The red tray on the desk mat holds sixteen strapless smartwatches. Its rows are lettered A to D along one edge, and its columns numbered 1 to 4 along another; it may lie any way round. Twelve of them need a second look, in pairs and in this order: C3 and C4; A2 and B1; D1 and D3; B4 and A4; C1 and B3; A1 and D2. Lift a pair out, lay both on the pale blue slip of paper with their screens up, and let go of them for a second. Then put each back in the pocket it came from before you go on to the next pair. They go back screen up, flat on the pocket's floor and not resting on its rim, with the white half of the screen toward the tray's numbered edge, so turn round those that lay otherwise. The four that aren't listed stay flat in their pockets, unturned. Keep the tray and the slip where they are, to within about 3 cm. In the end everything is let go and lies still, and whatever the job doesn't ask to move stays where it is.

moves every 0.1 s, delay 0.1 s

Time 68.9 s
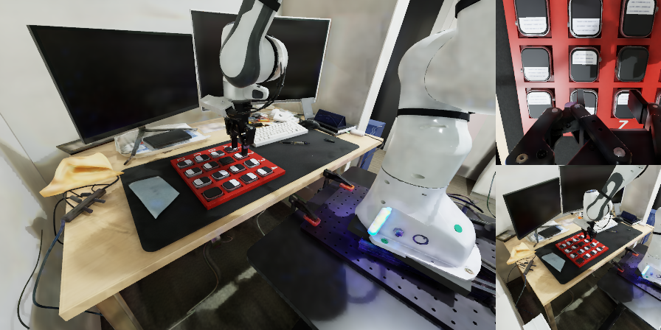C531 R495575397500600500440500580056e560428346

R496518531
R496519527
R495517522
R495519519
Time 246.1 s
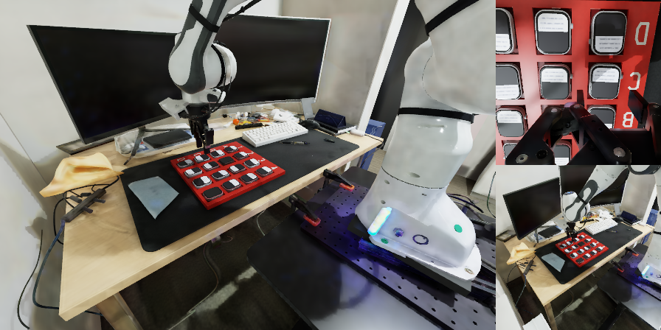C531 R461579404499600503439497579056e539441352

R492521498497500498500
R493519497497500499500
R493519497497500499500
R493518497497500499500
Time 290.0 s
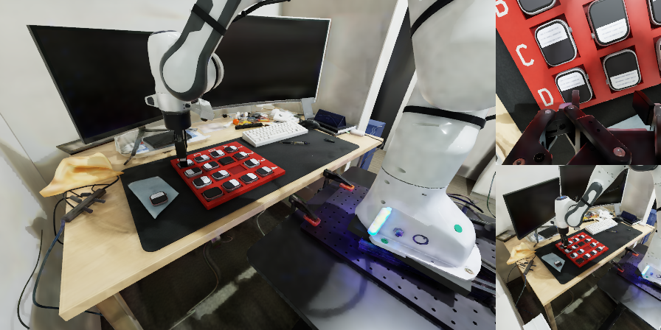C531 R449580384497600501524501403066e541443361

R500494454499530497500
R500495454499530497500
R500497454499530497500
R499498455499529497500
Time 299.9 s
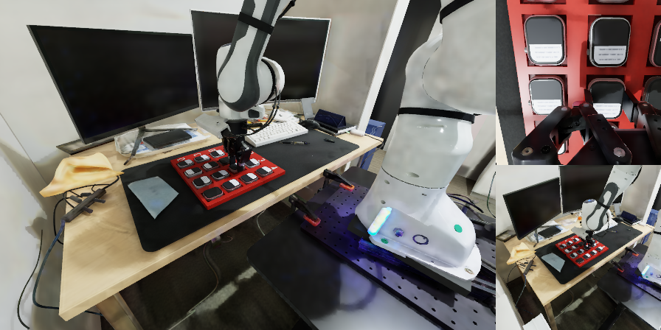C531 R492586387500600499439500579040e553432348

hold
hold
hold
hold
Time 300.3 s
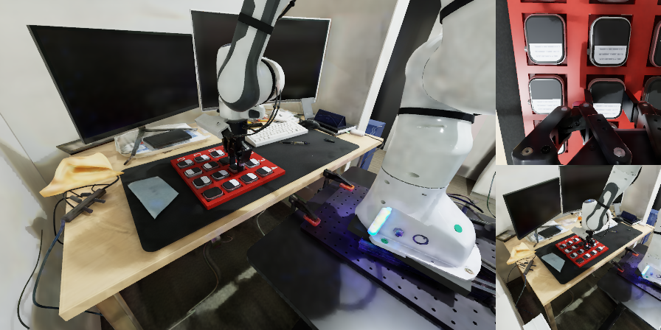C531 R492586387500600499439500579040e553432348

hold
R500500500
R500501500
hold
R500502500
R500503500
R499503500
R499504500
R498504501
R498504500
R498504500
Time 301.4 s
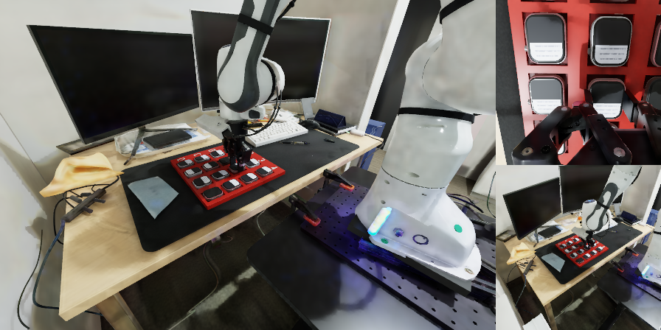C531 R493586387500600499438501579040e553432348

R499503500
R499503500
R499502500
R498502500
R498502500
R499502500
R499502500
R498501499
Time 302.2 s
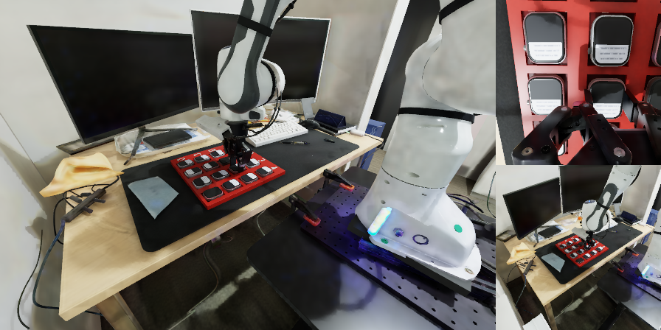C531 R493587387500600499438500579040e552432348

hold
hold
hold
hold
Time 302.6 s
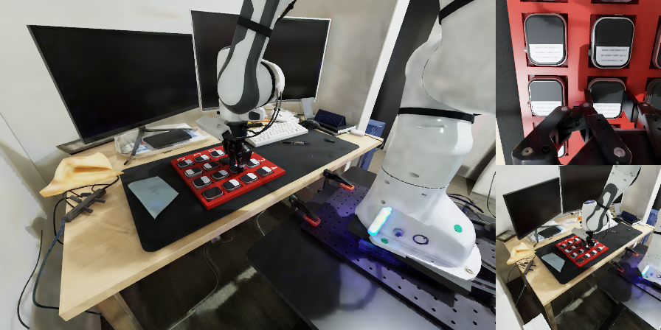C531 R492587386500600499438500579040e552432348

hold
hold
hold
hold
hold
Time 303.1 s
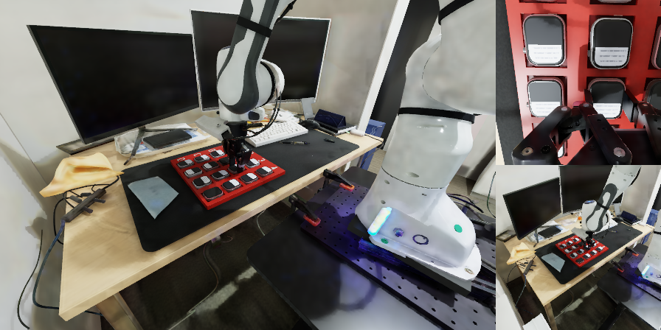C531 R492587387500600499438500579040e552432348

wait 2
R501500500500500499516
R501500500500500499516
R501500500500500499516
R501500500500500499507
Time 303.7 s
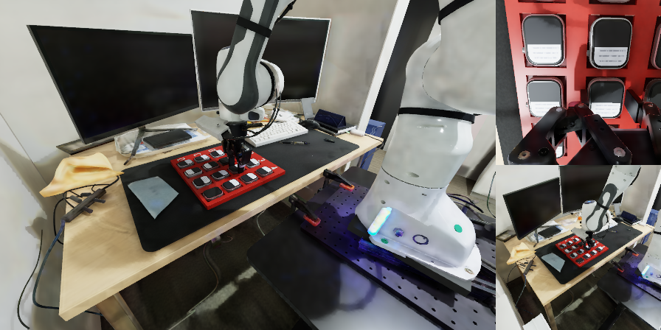C531 R492587387500600499438500579053e552432348

hold
hold
hold
hold
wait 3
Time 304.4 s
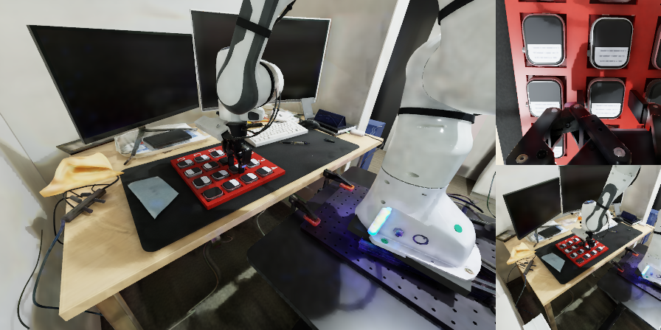C531 R492588387500600499438501579056e551433348

R501494500
R500488500
R498480507
R497473513
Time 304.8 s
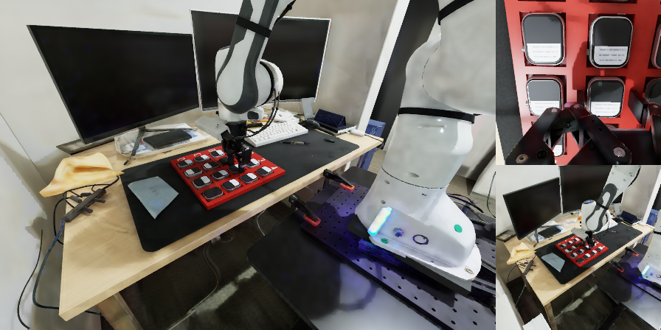C531 R492587387501600499438501579056e552432348

R494472524
R492474533
R490480540
R490487545
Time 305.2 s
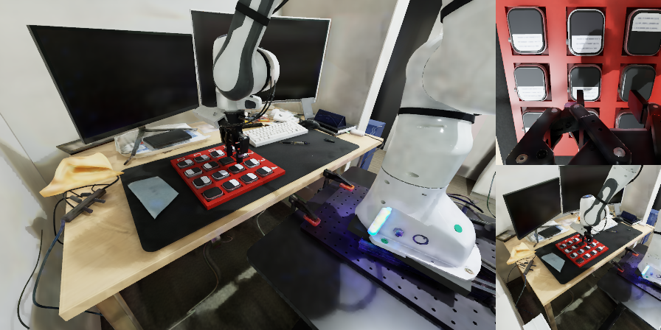C531 R490581394501600500440501580056e554431349

R489493547
R488500548
R487507547
R486511543
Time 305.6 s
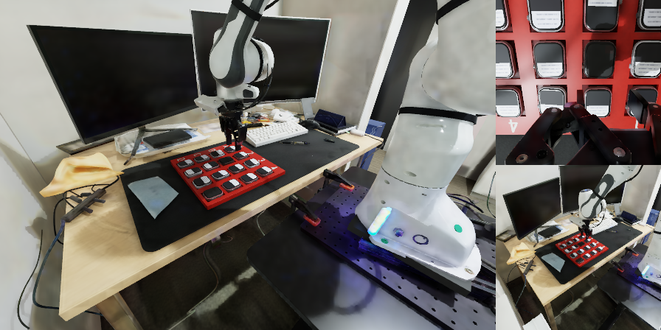C531 R489577408501600501440500580056e553433352

R487511532
R488513526
R488513521499498501500
R490511516
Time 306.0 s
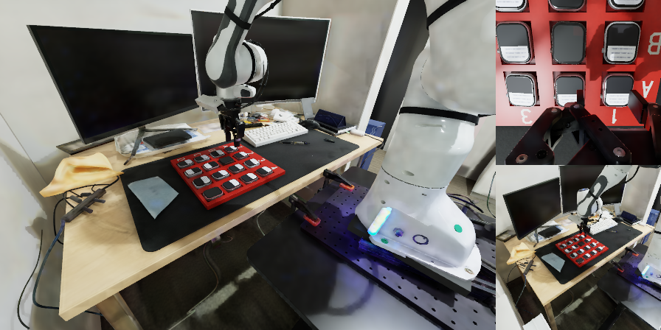C531 R487579419502600501440500580056e549436357

R492513512
R493514509498498502500
R494513506498498502500
R494512504498498502500
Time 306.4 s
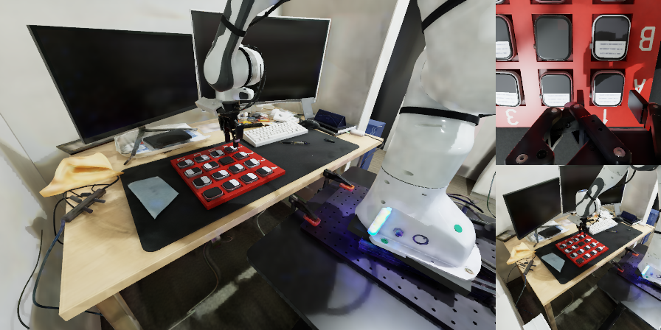C531 R486582423502600501440500580056e546439359

R494512501498498502500
R494510500498498503500
R494510499499498503500
R494509499499498503500
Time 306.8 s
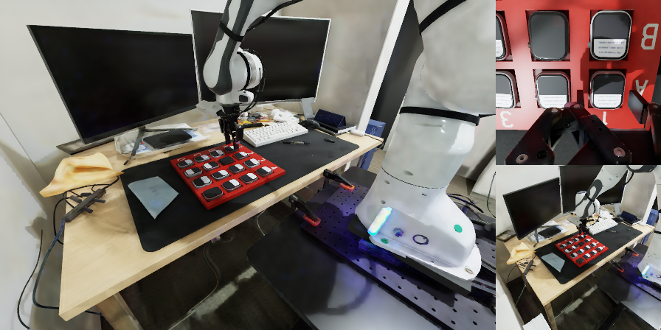C531 R486584423503600500440502580056e544441360

R494508500499498503500
R493508500499498504500
R493507500499498504500
R493506501500498504500
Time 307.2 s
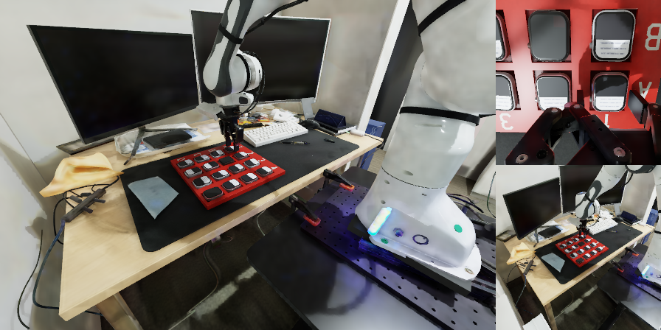C531 R486586423504600500440502580056e543441361

R493505501500498504500
R493505501500498504500
R493505501500498504500
R493504501500498504500
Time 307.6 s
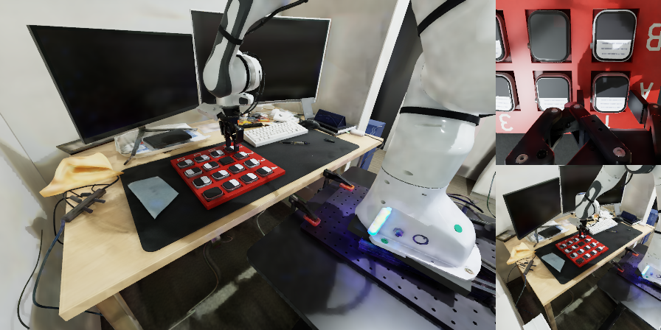C531 R486586423503600499440502580056e543442361

R494504501500499503500
R497503501
R498501500
hold
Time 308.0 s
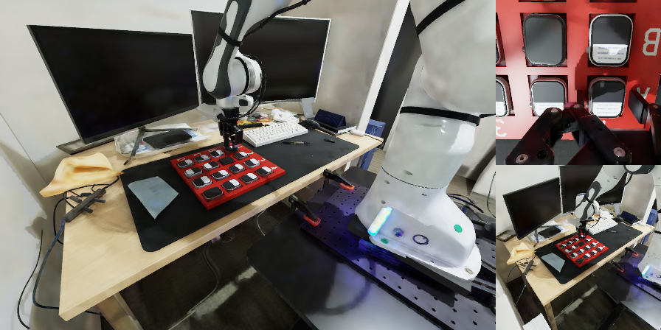C531 R485587423501600499439501580056e542442361

hold
hold
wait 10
R500500500500499500472
R500500500500499500472
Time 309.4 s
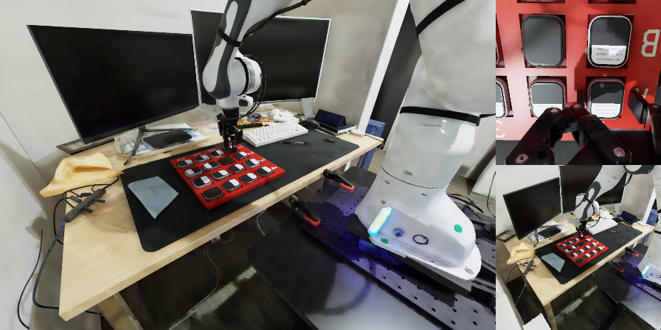C531 R484587424500600500439500579055e542442362

R500500500500499500475
R501500499500499500485
R501500499500499500487
R501500499500499500487
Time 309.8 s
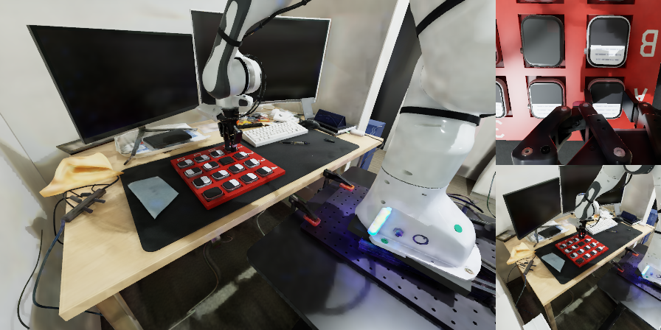C531 R484587424500600500439500579041e542442362

R501500499500500500487
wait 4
R501495499
R501489499
R495483493500499500490
R490477486
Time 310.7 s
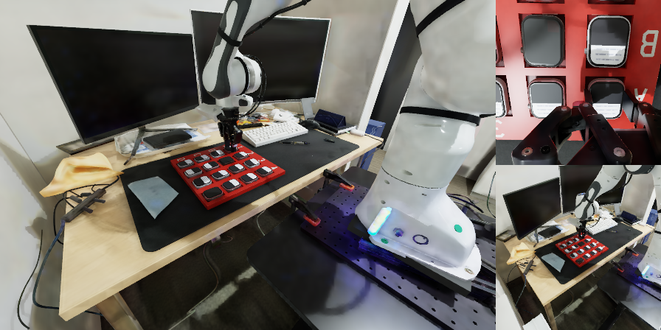C531 R484587424500600500439500579041e543442361

R482476475500498499490
R477478466499497499490
R473482462
R472486461500498498490
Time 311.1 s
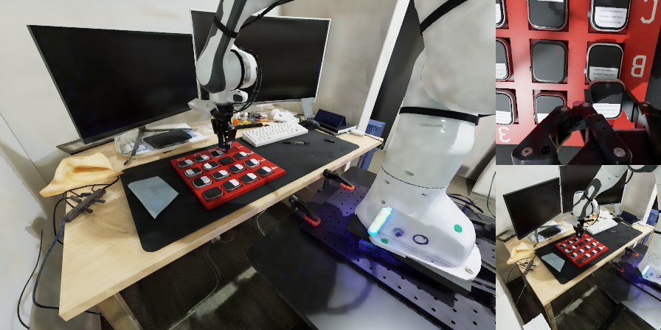C531 R477582418498600500436499577041e543440358

R472489463500499497490
R472490465501499497490
R471491466501499497490
R470492467501499497490
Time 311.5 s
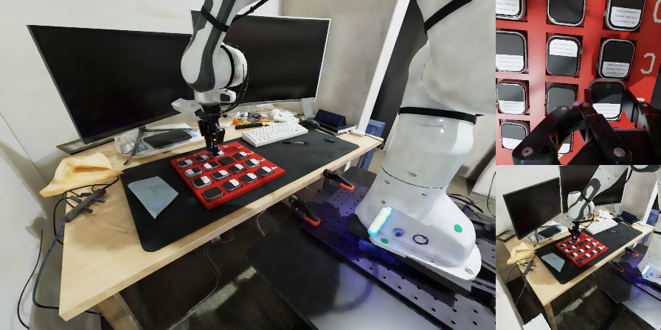C531 R468580406498600499433499574041e542440354

R469494467501499498490
R468496468501499498490
R468499469501499497490
R467501469501499497490
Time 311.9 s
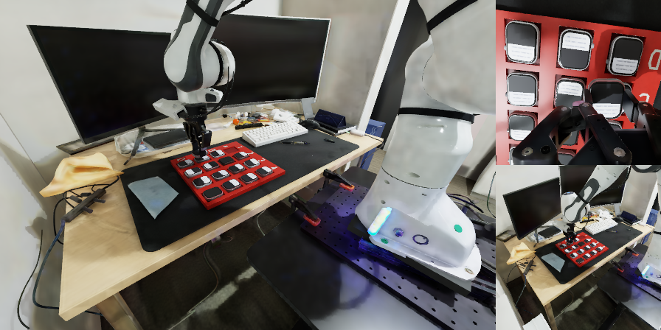C531 R460578397497600499431499572041e541440351

R466504470501499497490
R465505470501499497490
R464506470502499497490
R464507470502499497490
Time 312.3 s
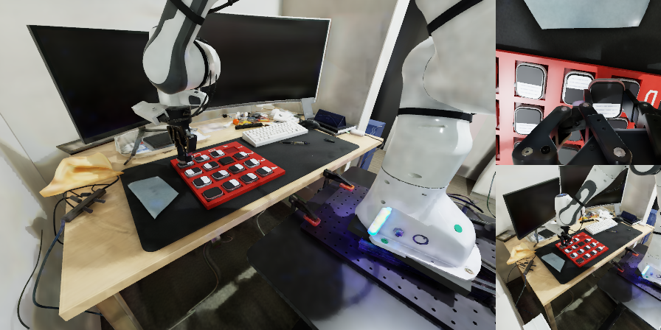C531 R449577385497600498428499569041e537442347

R464508469502499497490
R464509469502499497490
R464511470502499497490
R466512473502499497490
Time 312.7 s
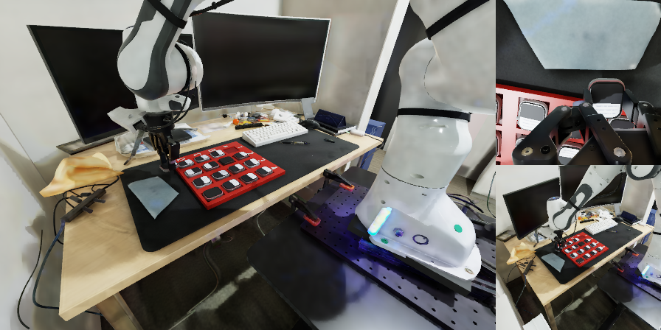C531 R439579374498600498425499566041e532445345

R473511481502500497490
R476512486502500497490
R480512489502500497490
R483510492502500497490
